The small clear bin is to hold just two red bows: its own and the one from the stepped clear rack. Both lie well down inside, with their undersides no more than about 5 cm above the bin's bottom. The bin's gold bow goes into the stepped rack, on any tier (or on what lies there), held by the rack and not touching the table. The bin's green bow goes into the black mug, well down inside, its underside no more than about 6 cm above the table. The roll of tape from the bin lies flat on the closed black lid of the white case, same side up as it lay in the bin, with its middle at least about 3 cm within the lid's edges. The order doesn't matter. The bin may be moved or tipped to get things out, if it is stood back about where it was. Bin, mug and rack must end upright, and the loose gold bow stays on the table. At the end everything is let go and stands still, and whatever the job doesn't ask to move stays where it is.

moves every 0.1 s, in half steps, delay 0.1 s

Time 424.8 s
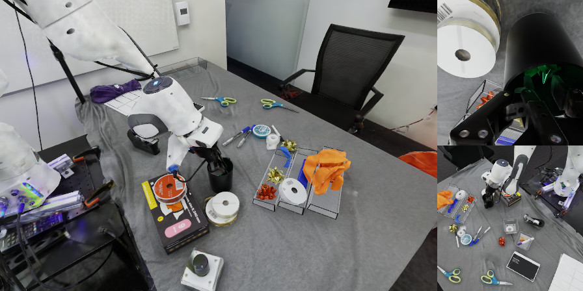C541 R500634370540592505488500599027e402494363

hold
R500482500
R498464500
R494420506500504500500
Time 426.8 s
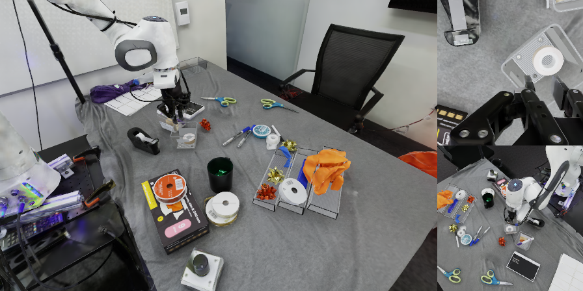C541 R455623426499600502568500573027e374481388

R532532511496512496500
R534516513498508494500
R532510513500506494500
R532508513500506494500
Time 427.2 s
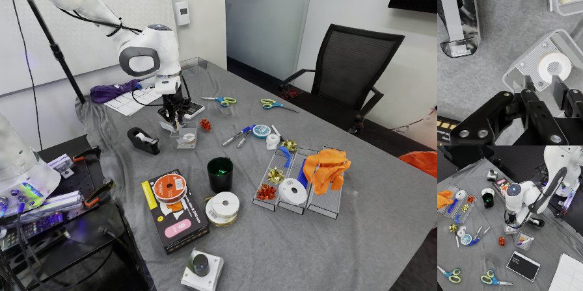C541 R454627427497600500571502571027e376483391

R528510509500504494500
R520512506
R512510502
R504506500
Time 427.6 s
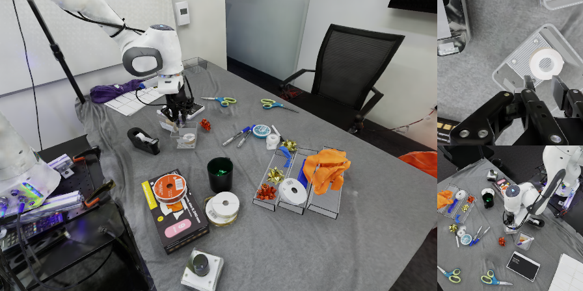C541 R458628428499600500572500569027e377484393

hold
R498496502
R498494500
R498494500
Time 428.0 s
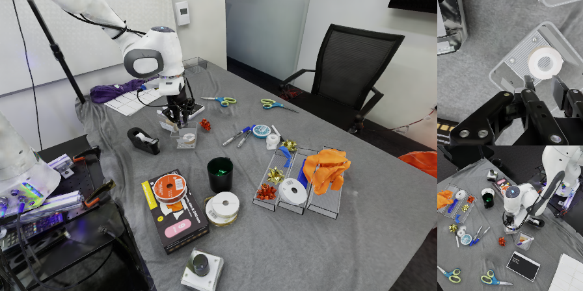C541 R458629428500600500572500569027e378485394

R496496500
R496496500
R496496500
R496496500
R496496500
R496496500
R496496498
R496496498
R496498498
R496500498
R494500498
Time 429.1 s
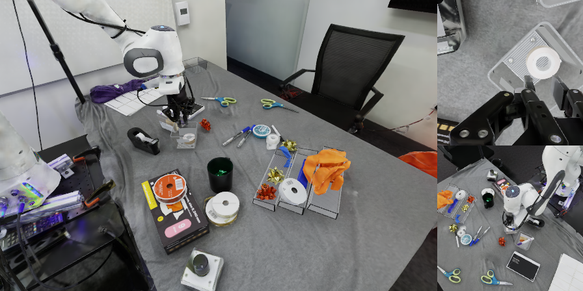C541 R458628428500600501572500569027e378485393

R496500498
hold
hold
hold
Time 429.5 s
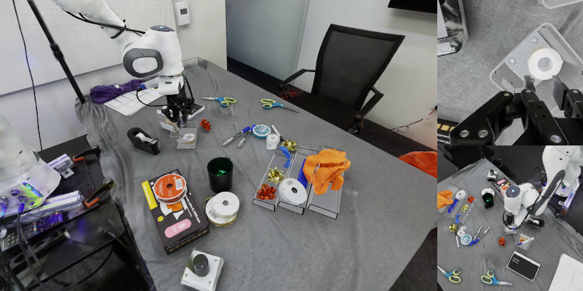C541 R458628428500600501572500569027e378485393

hold
R506530504510500512500
R510562508522502522500
R510588506518500520500
R516606504510498514500
R510598508502496508500
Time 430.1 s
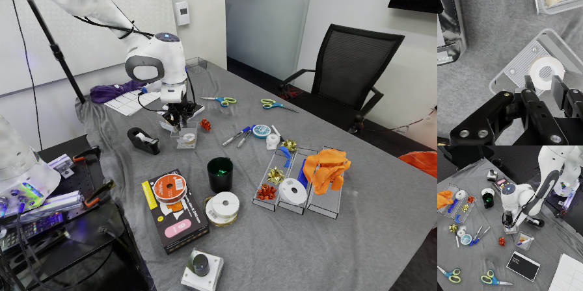C541 R457634428493599510574499567027e382487393

R508582514
R512556516
R516536512
R518522508
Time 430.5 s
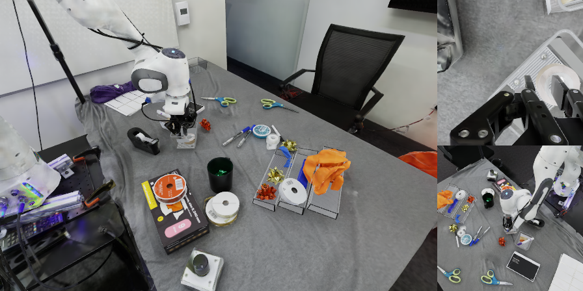C541 R455643429489599510573501568027e388492396

R520518504
R518518502
R514518502
R510516500
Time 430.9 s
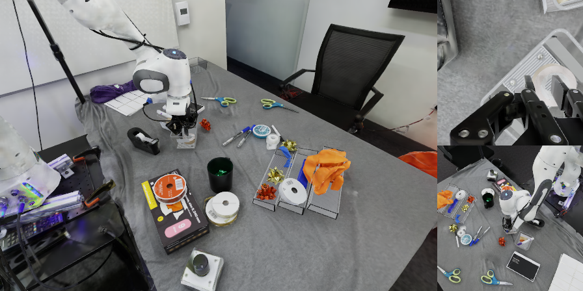C541 R457644430490599510573500568027e389493396

R506512500
R502504500
hold
R498496502
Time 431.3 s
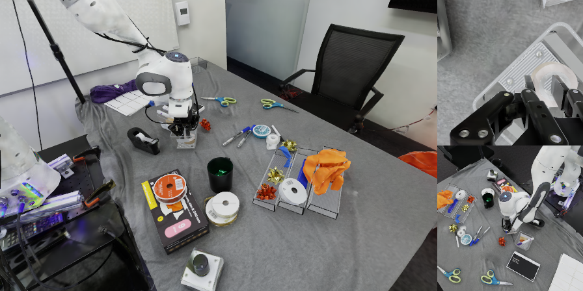C541 R458646429490599510573500569027e390495398

R498494500
R498494500
R496496500
R496496500
R496496500
R496496500
R496496500
R496496500
R496496500
R496496500
R496496500
R496496500
R496498498
R496498498
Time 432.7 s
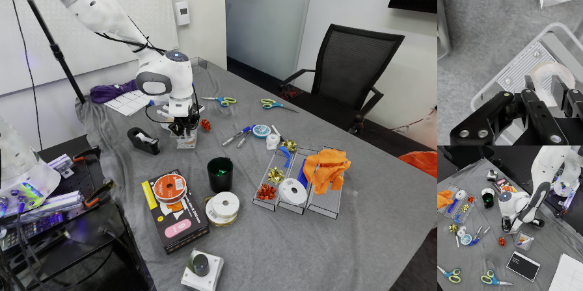C541 R458646430490599510573500569027e390495398

R496500498
hold
hold
R500506500
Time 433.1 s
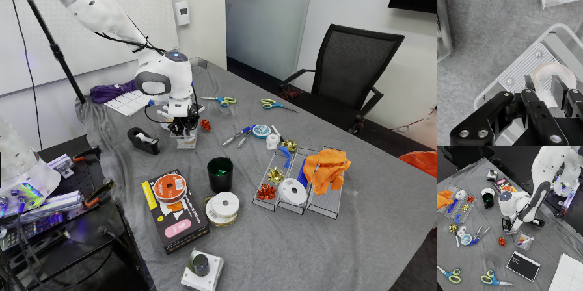C541 R458646430490599510573500569027e390494397

R500510500
R500514500
R502516500
R506514498
R510514496
R514514494
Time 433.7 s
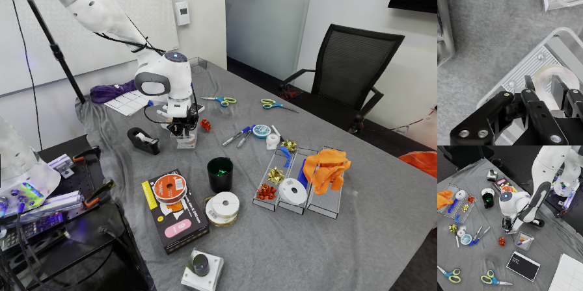C541 R457646430490599510573501569027e390494397

R516514490
R518516488
R518516488
R518516490
R516518494
R514520496
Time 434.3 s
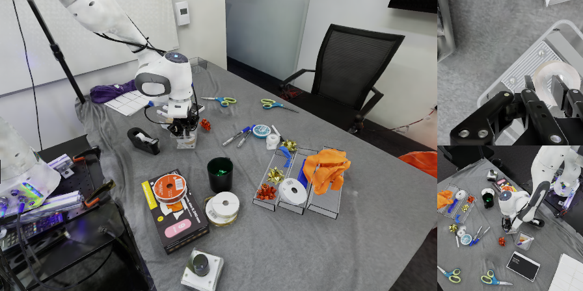C541 R458646428490599510573501568027e390494397

R512520498
R510520500
R510520502
R510520502
R510520500
R512520500
R512520498
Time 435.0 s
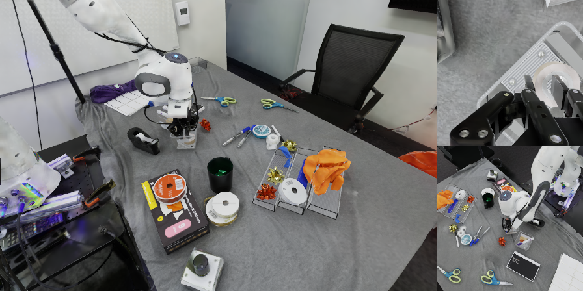C541 R457646429490599510573501569027e390494397

R512518500
R512514500
R510512500
R506508500
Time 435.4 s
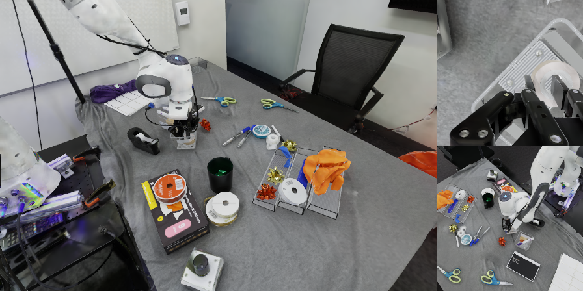C541 R458648429490599510573500569027e391495398

R504506500
R502506500
R502506500
R502506500
R500506500
R500506498498500500473
R500506498498500500473
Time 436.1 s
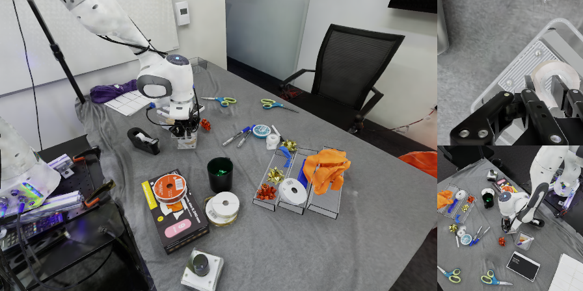C541 R459648429491599510573500569026e392496398

R498506498498500500476
R498506498498500500479
R498506498498500500479
R498506498498500500479
R496506498
R498506498
R496506498
R498506498
R496506498
R496506498
R496506498
R496506498
R496506498
R496506498
R498506498
R496506498
R496486498
R494466496
R492414496
R490362496
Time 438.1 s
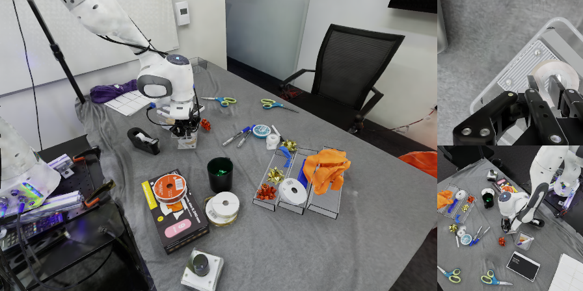C541 R459647429491599510573499569021e391495397

R482322516
R467302533500498504490
R448342583500496504490
R437394621498494504490
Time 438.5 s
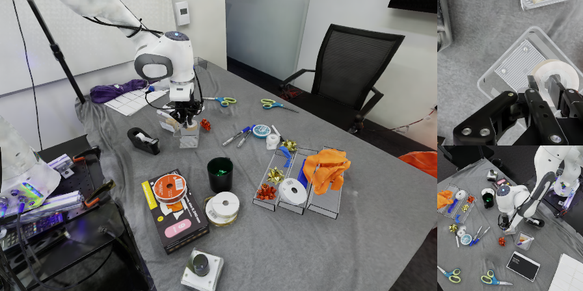C541 R462629433492599511571498570021e384488393

R433444649494490504490
R438476665492488504490
R448490669492488504490
R460494667492488504490
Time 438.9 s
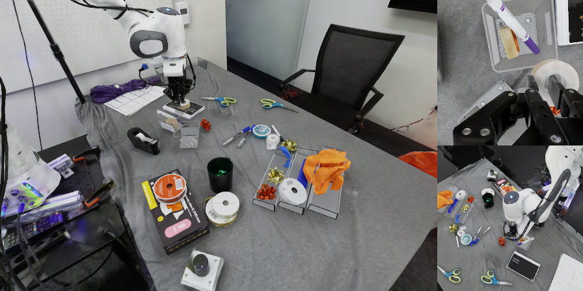C541 R453619457491599513566496575021e378486395

R468498665490490502490
R472498665490490502490
R479514642490492500490
R485530616490494500490
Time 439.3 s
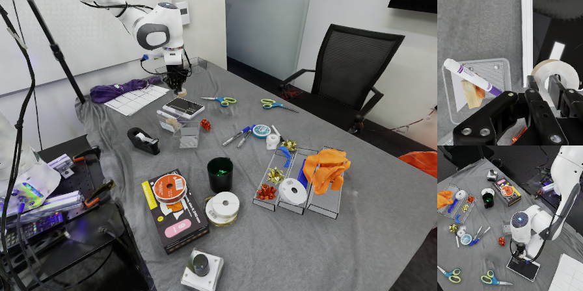C541 R446620483489599513561496579021e379493405

R495526566490498500490
R503514528490502500490
R506496502490502500490
R504482494490502500490
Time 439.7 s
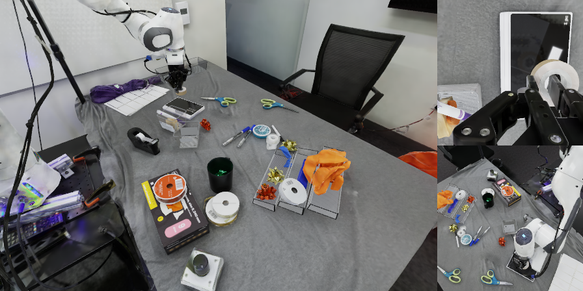C541 R445626496489599512559497581021e382500413

R502476490490502500490
R500476488490504500490
R500480488492504500490
R496486490
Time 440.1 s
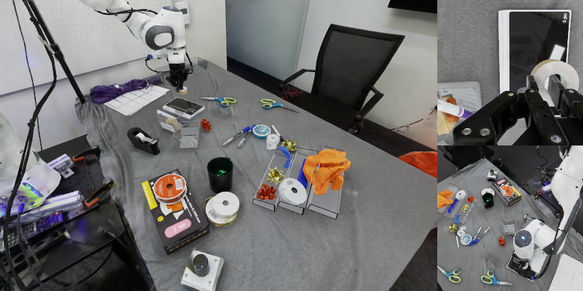C541 R446625496489599510559499581021e382501413

R494490492
R492492496
R492496498
R492498498
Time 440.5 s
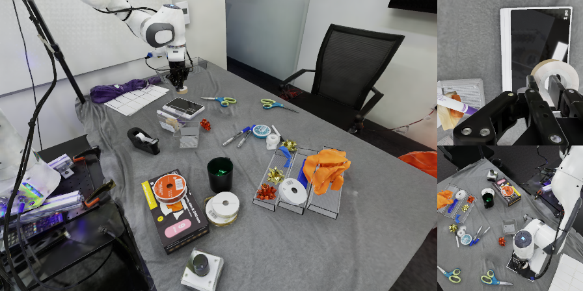C541 R446624495489599508560500580021e382501413

R494500496
R496502494
R498502494
hold
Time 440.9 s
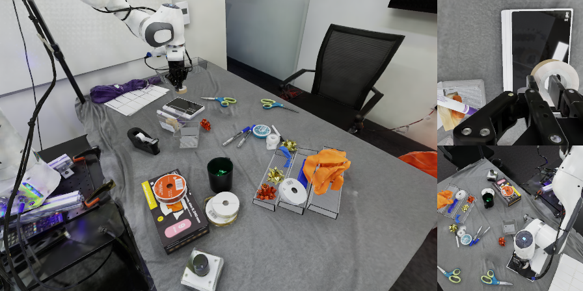C541 R445623495489599508560500580021e381500413

hold
hold
hold
hold
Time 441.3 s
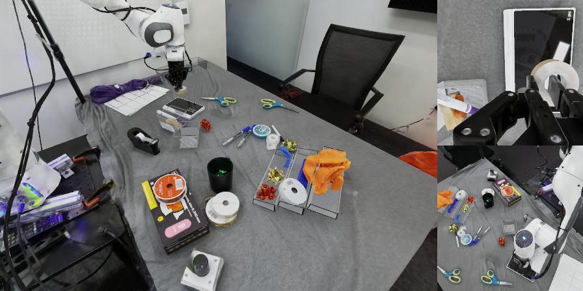C541 R445623494489599508560501580021e381500413

R502500504
R502500504
R502500504
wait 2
R504534506
R506566508
R504598510
R502620514
R502608514
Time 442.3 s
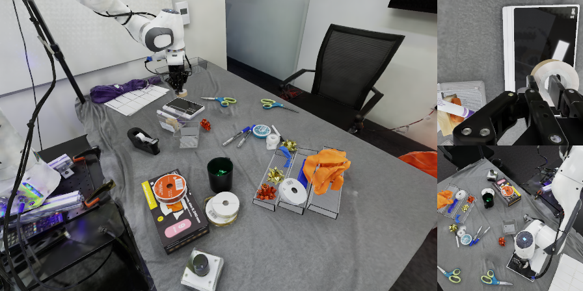C541 R445630494490599507560500580021e382502415

R502588516
R504560518
R506542518
R508528518506500502490
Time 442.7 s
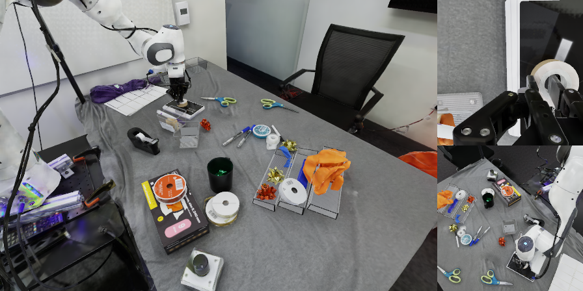C541 R444642493490599506560501580021e384508418

R508520518506500502490
R508516516506500504514
R506516516504500504508
R506516514504500504508
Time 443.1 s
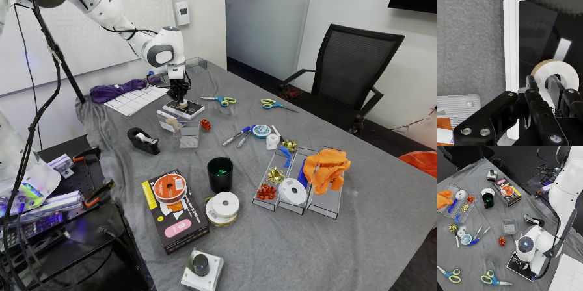C541 R444643494491599507560500580024e384508419

R506516514504500504500
R506514514
R506512510
R504508506
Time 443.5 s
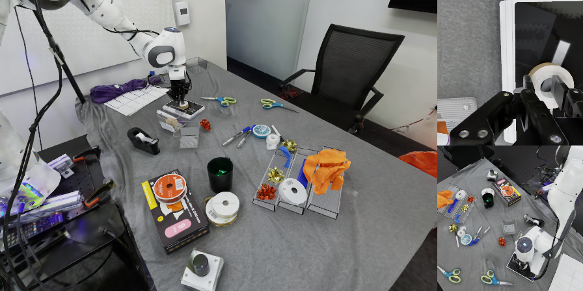C541 R444643495490599508560500580028e385510419

R500508502
R498508498
R496508496
R496508496
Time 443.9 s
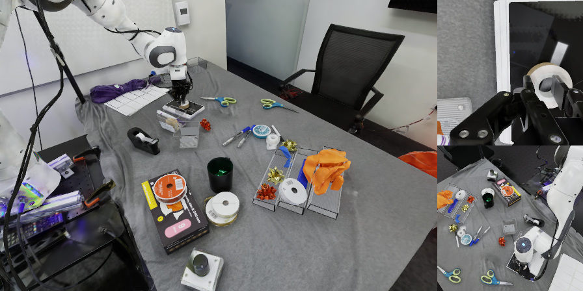C541 R445643496490599509560499580028e386510419

R496508496
R496502496
R496494494
R498474492
R500454490
R500454490
R496458488
R492464484
R488470484
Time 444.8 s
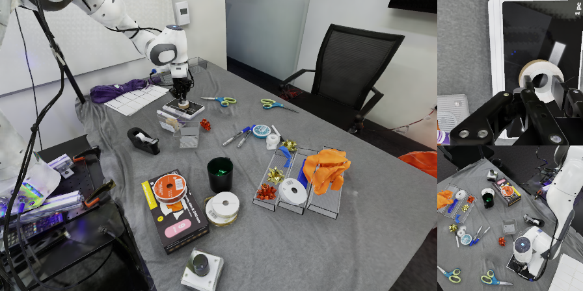C541 R447641497490599510560498580028e386510419

R486472482
R486474482
R490476484
R492482484
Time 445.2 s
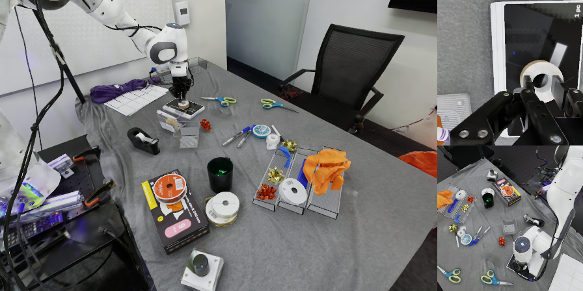C541 R446639497489599510560499580028e385509418

R494490484
R496498488
R498504492
R500506498
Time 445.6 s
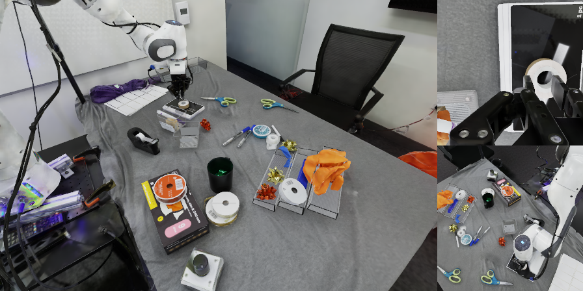C541 R445637495488599509560500580028e385507417

R502504502
R502502504
R504502506
R504502506
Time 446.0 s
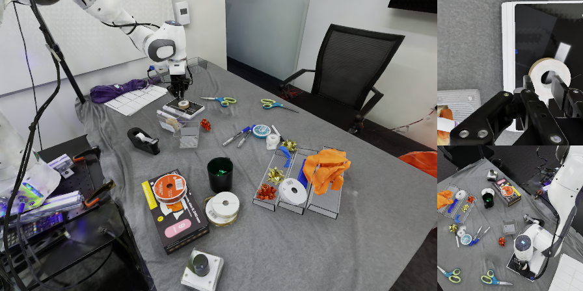C541 R445637494488599508559501580028e384506417

R504502506
R504502504
R506502504
R506502504
R504502504
R504502506
R502502504
R502502504
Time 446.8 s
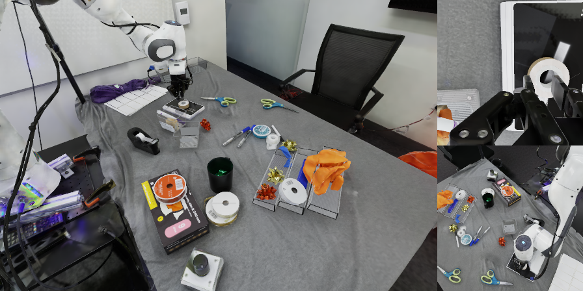C541 R445637495489599508560500580028e384506417

R502502504
R500502504
R500482502500498500536
R500462502500498500536
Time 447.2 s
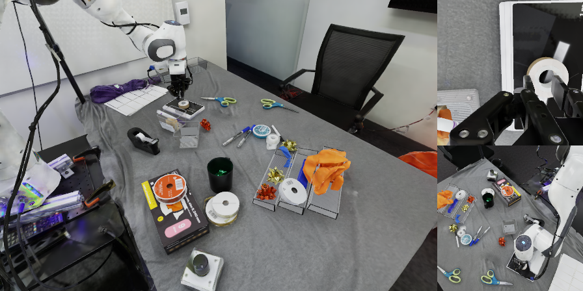C541 R445637495489599508560500580029e384506417

R504412496500498500533
R504368486498498500524
R525366437496498500515
R544384389494496500506
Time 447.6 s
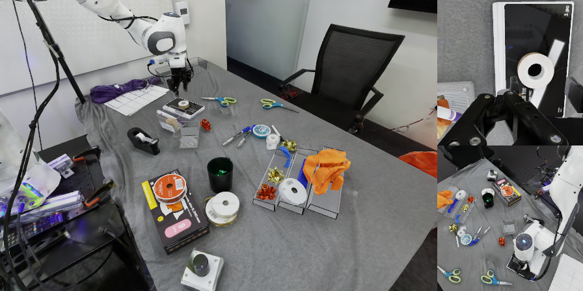C541 R448628496492599509559497581061e383503415

R561428347494496500500
R568468321494492502500
R570490313494490502500
R570496317494488502500
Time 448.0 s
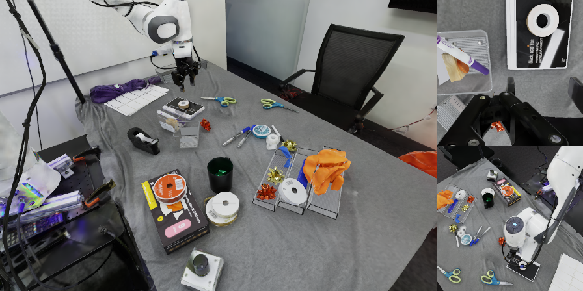C541 R461617478496600506559497580064e383495406

R570494327496488500500
R570492335496488498500
R572490340498488496500
R574490340498486494500
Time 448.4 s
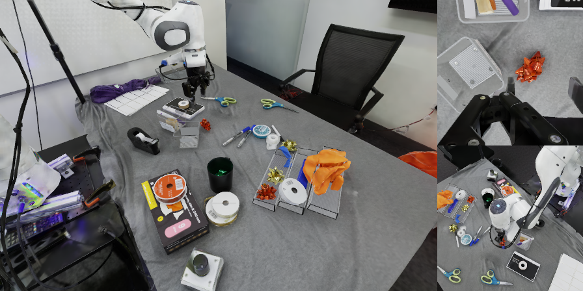C541 R475617452497600502557500582064e387493399

R574490340498486494500
R576492340498486494500
R575492342498486494500
R577492344498486494500
